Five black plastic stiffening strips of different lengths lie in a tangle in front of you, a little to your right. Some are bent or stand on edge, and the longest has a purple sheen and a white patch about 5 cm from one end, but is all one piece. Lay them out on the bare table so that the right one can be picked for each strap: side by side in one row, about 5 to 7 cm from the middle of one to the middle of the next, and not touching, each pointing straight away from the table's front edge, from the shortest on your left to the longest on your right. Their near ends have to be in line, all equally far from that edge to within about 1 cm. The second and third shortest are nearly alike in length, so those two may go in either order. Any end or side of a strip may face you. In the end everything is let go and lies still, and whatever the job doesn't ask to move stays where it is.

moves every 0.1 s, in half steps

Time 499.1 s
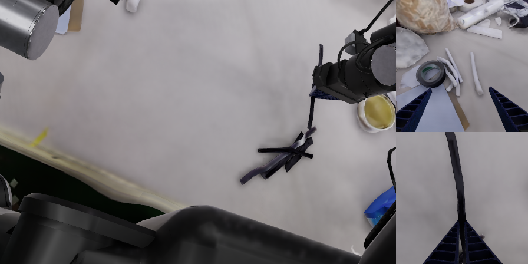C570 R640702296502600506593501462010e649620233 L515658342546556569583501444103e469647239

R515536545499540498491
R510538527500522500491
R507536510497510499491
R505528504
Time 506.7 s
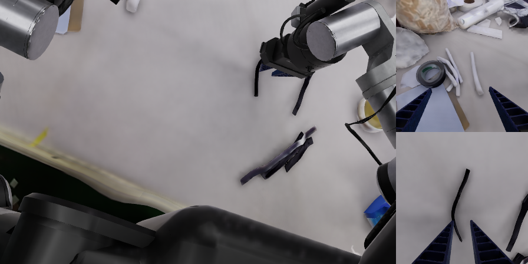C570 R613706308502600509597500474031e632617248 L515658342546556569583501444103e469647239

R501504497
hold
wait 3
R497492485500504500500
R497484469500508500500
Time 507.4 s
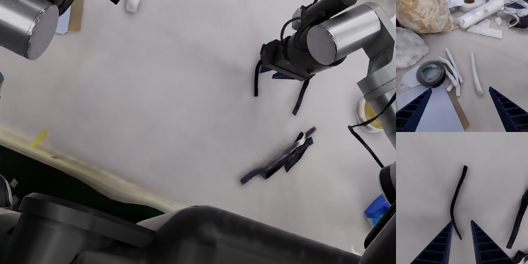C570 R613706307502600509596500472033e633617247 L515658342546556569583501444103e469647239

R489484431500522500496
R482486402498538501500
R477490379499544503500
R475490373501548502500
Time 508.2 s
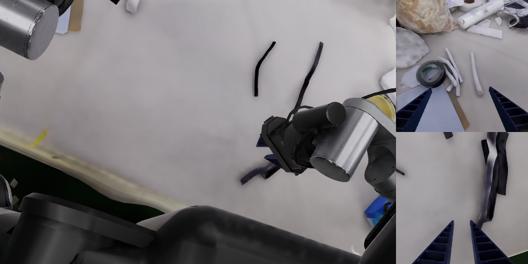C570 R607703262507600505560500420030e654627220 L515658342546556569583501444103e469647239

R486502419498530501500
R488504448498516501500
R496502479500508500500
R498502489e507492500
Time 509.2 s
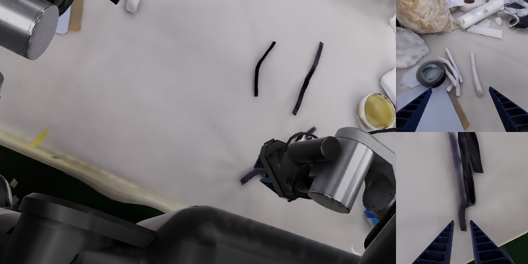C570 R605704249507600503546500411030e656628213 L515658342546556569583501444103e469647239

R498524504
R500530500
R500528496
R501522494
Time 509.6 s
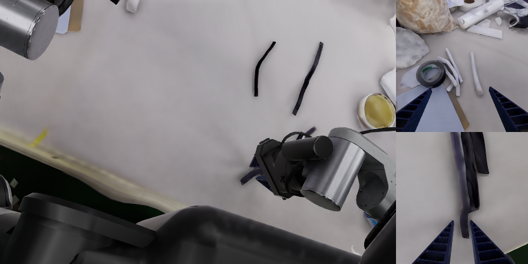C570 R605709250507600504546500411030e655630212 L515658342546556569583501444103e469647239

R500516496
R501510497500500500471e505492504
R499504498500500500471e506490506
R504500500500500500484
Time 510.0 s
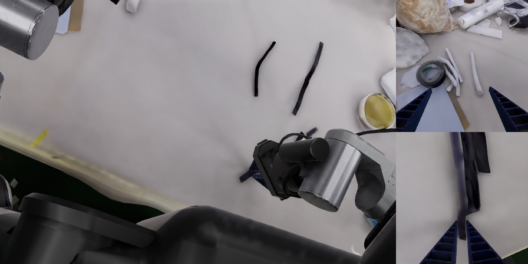C570 R605710250507600504546500411016e656629213 L515658342546556569583501444103e469647239

R502502499500500500485
R502502499500500500485
hold
hold
R500484500
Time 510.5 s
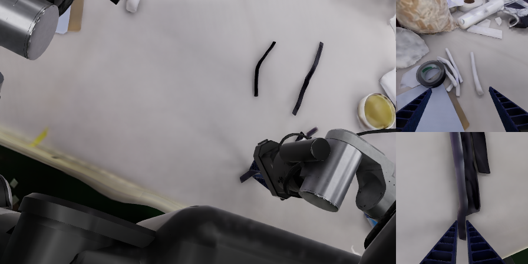C570 R605710250507600504546500411016e656629213 L515658342546556569583501444103e469647239

R500468500
R500458504
R500460504
R500476504
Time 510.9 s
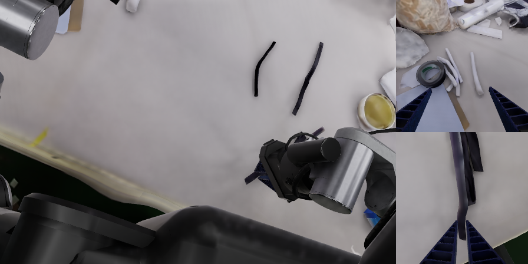C570 R605703249506600503546500411016e657627214 L515658342546556569583501444103e469647239

R500490504e504490509
hold
hold
hold
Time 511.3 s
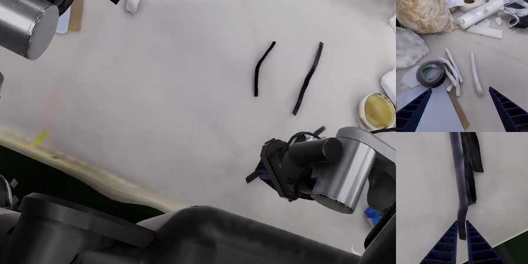C570 R605703249506600503546500411016e658626215 L515658342546556569583501444103e469647239

hold
R515498512500494500490
R527496523500490500490
R556496547502482499490
R576496563500474500490
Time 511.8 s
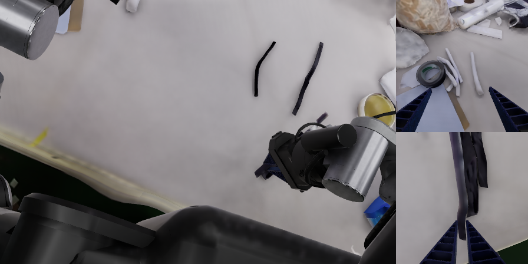C570 R610702253505600504555500416016e660622215 L515658342546556569583501444103e469647239

R598496577499472498490
R602496584502468499490
R606500586502468499490
R604502583500470500490
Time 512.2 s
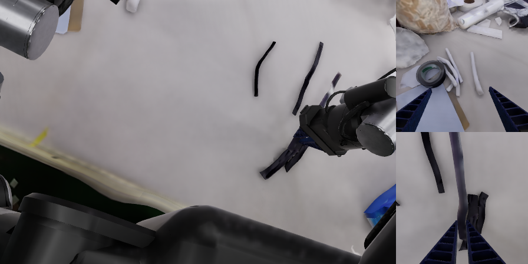C570 R632702271504600504577500436016e663614219 L515658342546556569583501444103e469647239

R598510577500472500490
R588516570502474499490
R562524548500484500490
R542528532499492498490
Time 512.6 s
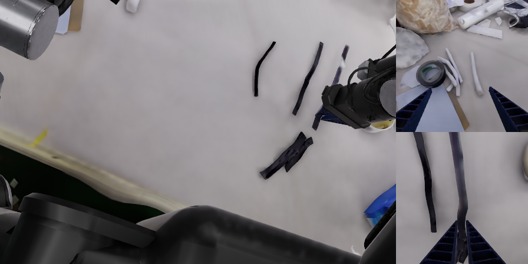C570 R647705283503600506586500450016e661613224 L515658342546556569583501444103e469647239

R520528516
R510524508
R506518501
R503512498
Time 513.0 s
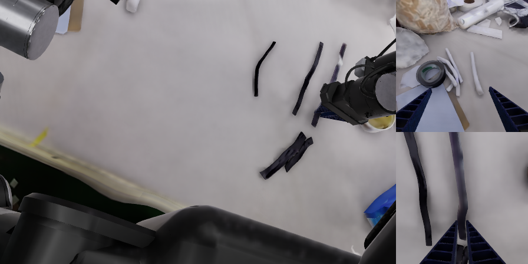C570 R649709286503600505587500451016e658615226 L515658342546556569583501444103e469647239

R501508497500500500514
R501506497500500500514
R501504497500500500511
R501504497
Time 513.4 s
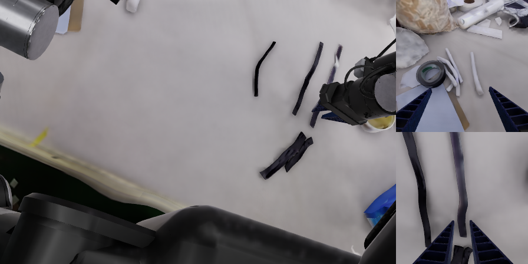C570 R649710285503600506587500451028e658615226 L515658342546556569583501444103e469647239

R501504497
hold
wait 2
R494484494
R489468486500502500500
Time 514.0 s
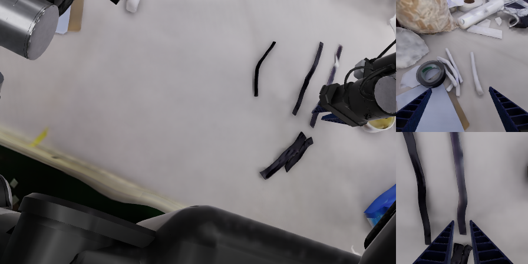C570 R649708284503600505587500451029e659615225 L515658342546556569583501444103e469647239

R461460458500514500500
R433460434500524500500
R413474413501526502506
R409484407503528501506
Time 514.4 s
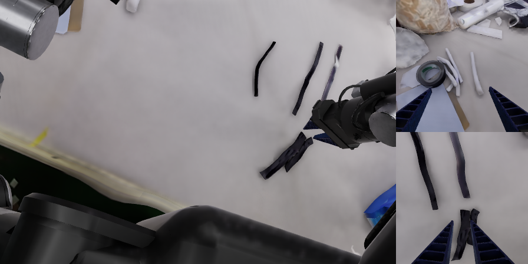C570 R636702270505600505575500434032e664613217 L515658342546556569583501444103e469647239

R410496405500526500500
R416504411500524500500
R443510437500516500500e494532473
R460514459499508503500e491530479
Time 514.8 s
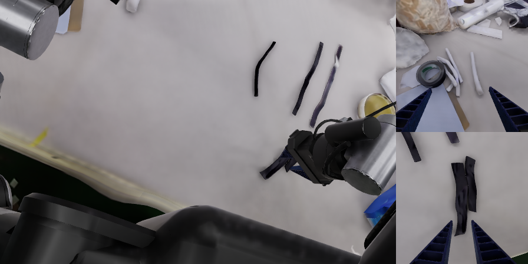C570 R622703256506600504565499424034e665617211 L515658342546556569583501444103e469647239

R483506485
R495500496
hold
hold
R501512502
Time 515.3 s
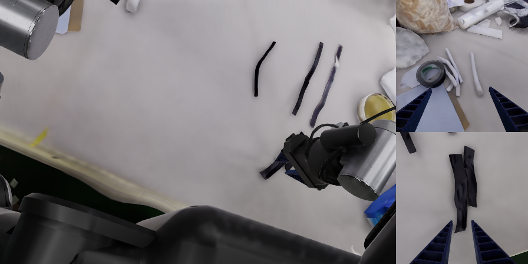C570 R620704254505600505563500422034e664619210 L515658342546556569583501444103e469647239

R501526502
R501530497
R501528497
R502520499
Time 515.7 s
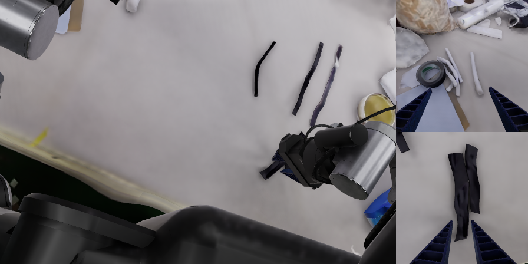C570 R620709254505600505563501422034e663621209 L515658342546556569583501444103e469647239

R501514497
R500506500
hold
R500502500500502500466
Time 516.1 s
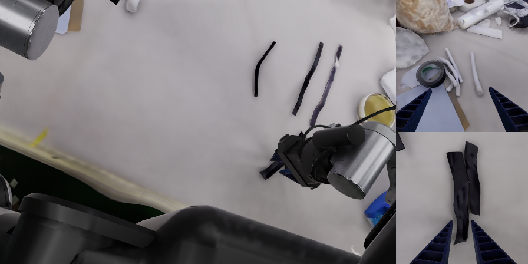C570 R620711254505600505563500422034e662621209 L515658342546556569583501444103e469647239

R500502500500502500466
R500502500500500500480
R499502498500500500481
R499502498500500500481
R500502500500500500481
R500486500
R499470498
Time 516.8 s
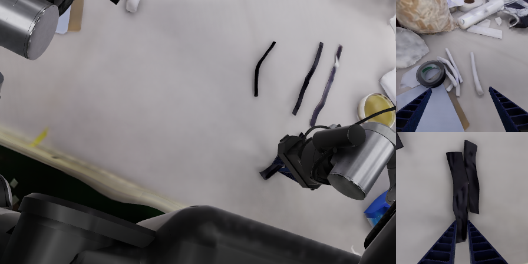C570 R620709253505600504563500422020e663621209 L515658342546556569583501444103e469647239

R501458502
R502456506
R502474506
R499490506
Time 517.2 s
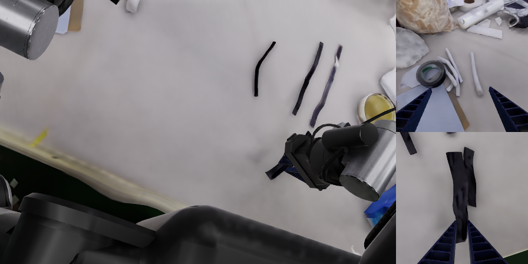C570 R620703253505600505563500422020e664618210 L515658342546556569583501444103e469647239

R499496503
R499496503
R499498503
R499498503
hold
R503496519500496500490
R504496536500490500490
R507494574502480499490
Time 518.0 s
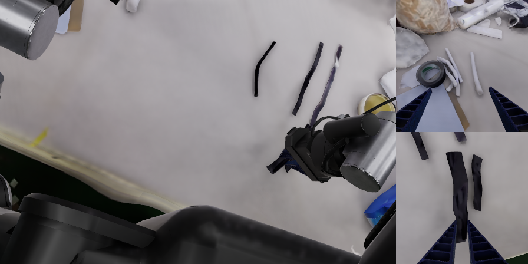C570 R621703259505600505568500426020e663618214 L515658342546556569583501444103e469647239

R509494599502474499490
R514496622501470497490
R516502625501466497490
R515508623502470499490e443504575
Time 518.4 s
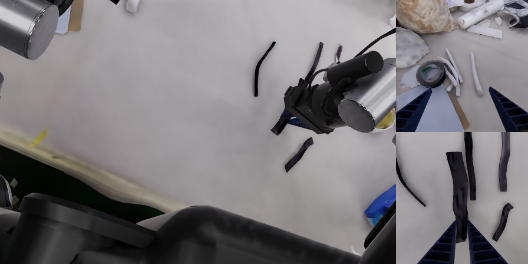C570 R622702283504600507584500446020e655618229 L515658342546556569583501444103e469647239

R518516612501472497490e437506569
R512522581502482499490
R511526555502492499490
R510530522
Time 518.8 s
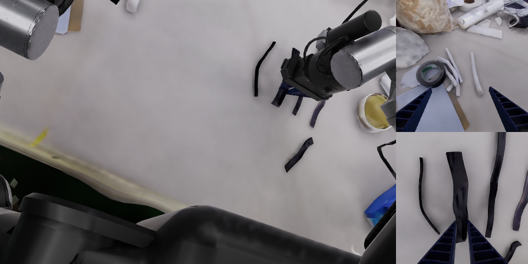C570 R624706298503600509590501457020e645619238 L515658342546556569583501444103e469647239

R505526511
R504520502
R502514499
R503510498499500498514
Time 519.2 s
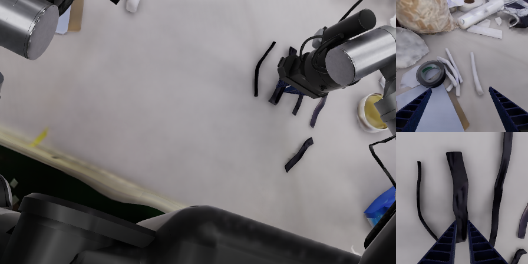C570 R624709300504600509590500457020e643620239 L515658342546556569583501444103e469647239

R503506498497500499514
R503504498498500501511
hold
hold
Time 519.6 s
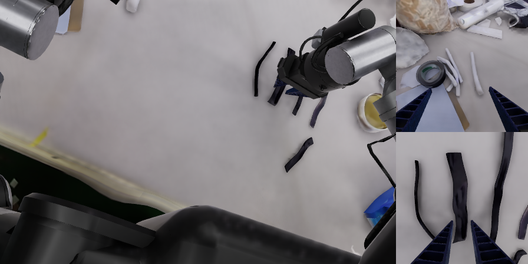C570 R624710299503600508590500457032e643620239 L515658342546556569583501444103e469647239

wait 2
R502486489
R504470481502502499500
R512462445503514498500
R516464411505526497500
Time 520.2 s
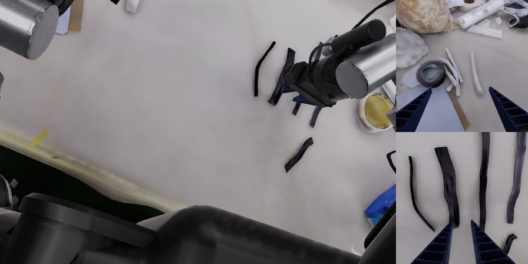C570 R626705294505599509587500451032e649618235 L515658342546556569583501444103e469647239

R523478381504532495500
R518486374505534497500
R520498375505532497500
R519504385505530497500e535506399
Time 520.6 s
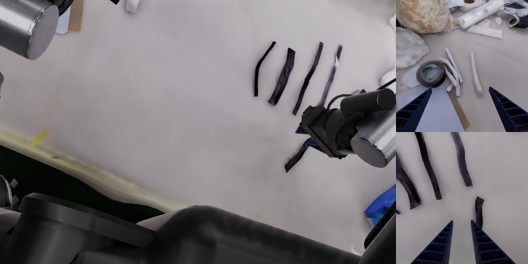C570 R632701270512599511571499430032e663617215 L515658342546556569583501444103e469647239

R509512418503520498500e517512427
R502514448502512499500
R501508480
R500502493
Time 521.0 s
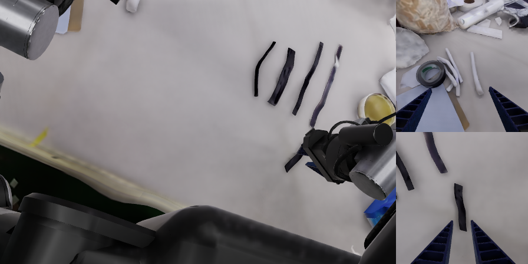C570 R634704258514598511563500423032e666618204 L515658342546556569583501444103e469647239

hold
hold
R499514498
R499528498
R498534494
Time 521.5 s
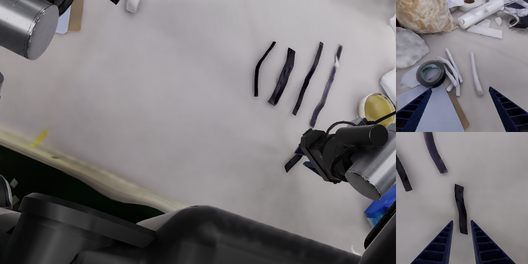C570 R634707258514598512563500423032e665619204 L515658342546556569583501444103e469647239

R500530496
R500520496
R500514496
R499508498
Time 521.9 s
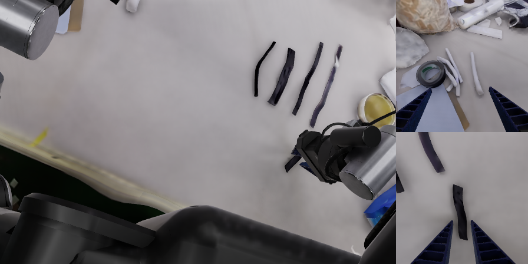C570 R634710258514598512563500423032e664621204 L515658342546556569583501444103e469647239

R498506497
R499504498500500500468
R499504498498500501468
R499504498498500501481
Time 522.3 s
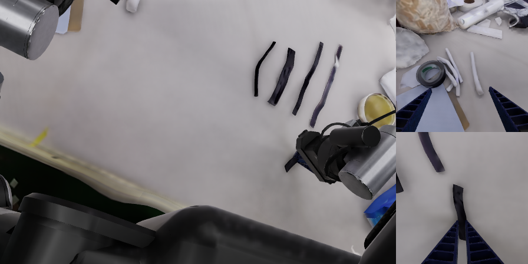C570 R634710258514598512564500423013e664621204 L515658342546556569583501444103e469647239

R499502498500500500488
R498502497500500500488
R498502497500500500488
R498502497
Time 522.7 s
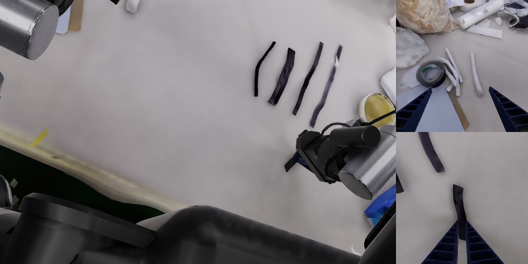C570 R634710258514598512563500423013e664621204 L515658342546556569583501444103e469647239

R498502497
R498502497
R498502497
R498486497
R498470497
R502460503
R503456508
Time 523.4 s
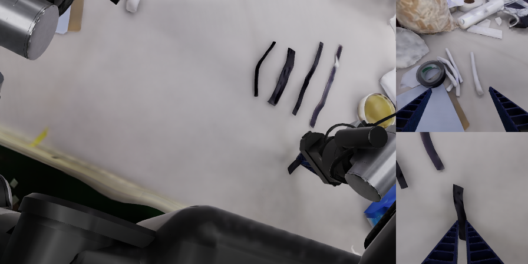C570 R633706257514599511563500423013e665619204 L515658342546556569583501444103e469647239

R502472506
R501488509
R502496506
R500496504
R500496504
R500496504
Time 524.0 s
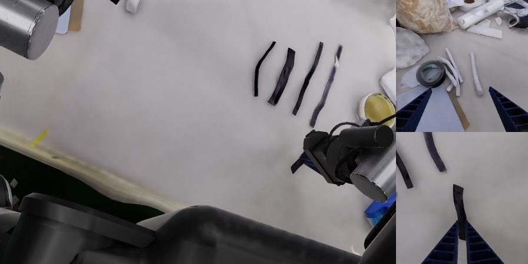C570 R634703257514598511563500423013e666618204 L515658342546556569583501444103e469647239

R500496504
hold
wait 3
R488498518500496500490
R477498534500492500490
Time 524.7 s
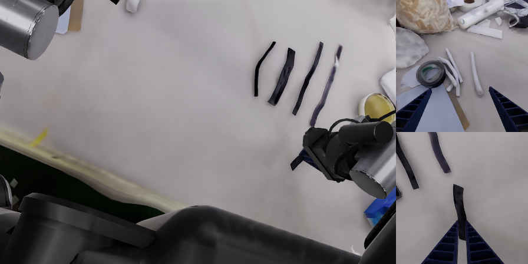C570 R632702260514598512565500424013e664619207 L515658342546556569583501444103e469647239

R454498565500486500490
R439498587499482498490
R425496605502478499490
R426498607502478499490
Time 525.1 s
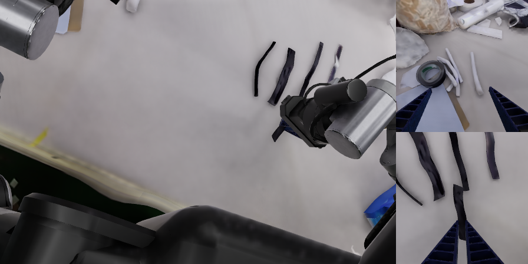C570 R618702279512598514575501434013e654623224 L515658342546556569583501444103e469647239

R427502609500478500490
R430504609499478498490
R432510606501480497490
R432514601501480497490
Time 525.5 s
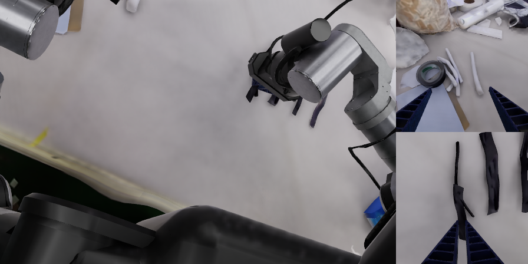C570 R602703301509598517585501448013e636623242 L515658342546556569583501444103e469647239

R453522575501486497490
R468526554501492497490
R489530526
R497526514
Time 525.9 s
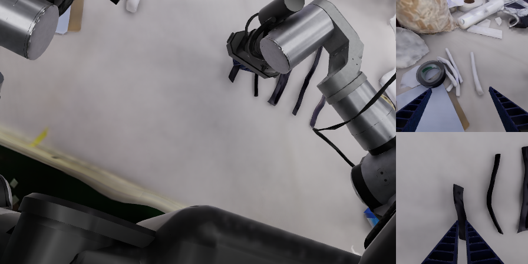C570 R596707311509598517588500453013e623621249 L515658342546556569583501444103e469647239

R507520503
R503514501
R502510499500500500514
R502506499500500500514
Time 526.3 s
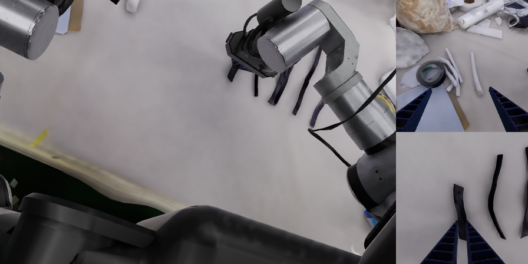C570 R596709312509598518588500453019e622622249 L515658342546556569583501444103e469647239

R502506496500500500511
R503504498
R503504498
R503504498
R503504498
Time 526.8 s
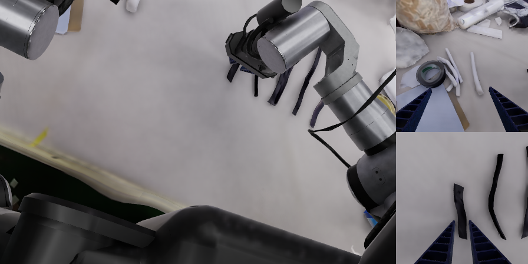C570 R596710311509598518588501453026e622622249 L515658342546556569583501444103e469647239

hold
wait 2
R503480498
R504462495
R507422486506498498500
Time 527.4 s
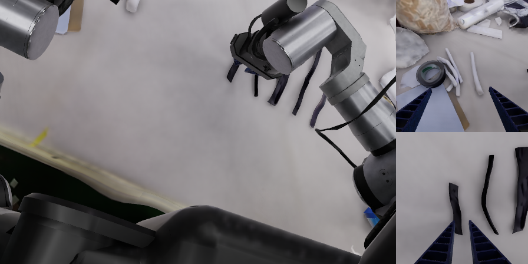C570 R598705309510598517588499452026e626621248 L515658342546556569583501444103e469647239

R513390475509496496500
R524380460516492495540
R528382451519492493540
R539406435522492490540
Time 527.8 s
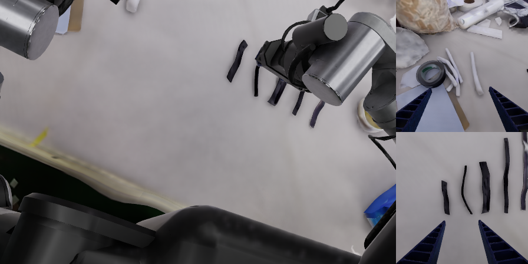C570 R604684302515595526589499454058e641615244 L515658342546556569583501444103e469647239

R542426428525490491540
R532468439517490494533
R517494460511494495517e541474471
R506504480505498497500e521476491
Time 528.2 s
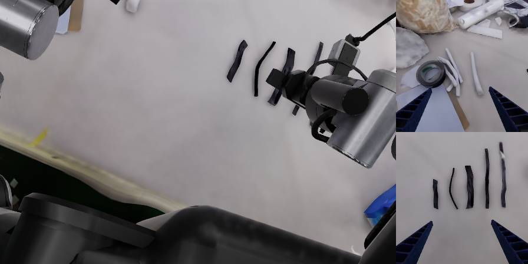C570 R612676290519590539591500458103e654612234 L515658342546556569583501444103e469647239

R501498494
R496496500
R497496502
R498496501
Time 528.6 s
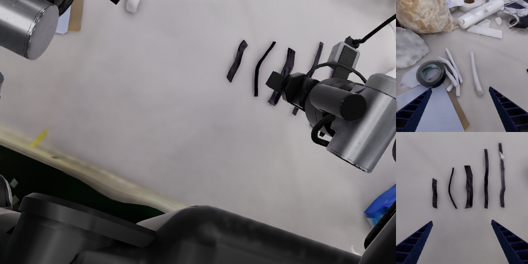C570 R612676290519590540591500458103e655610234 L515658342546556569583501444103e469647239

hold
hold
hold
hold
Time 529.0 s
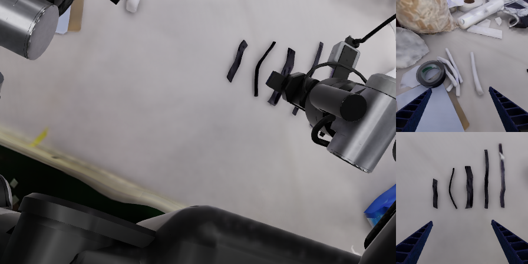C570 R611676290519590540591500459103e655610234 L515658342546556569583501444103e469647239

hold
hold
hold
hold
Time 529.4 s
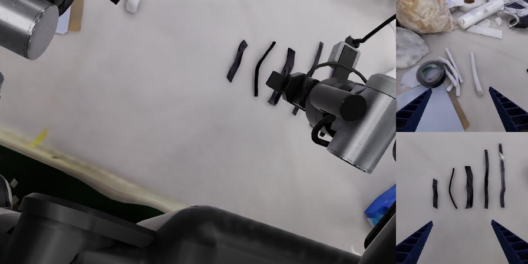C570 R611676290519590540591500459103e655610234 L515658342546556569583501444103e469647239

hold
hold
hold
hold
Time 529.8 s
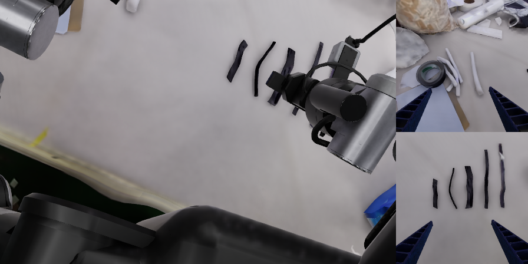C570 R611676290519590540591500459103e655610234 L515658342546556569583501444103e469647239

done
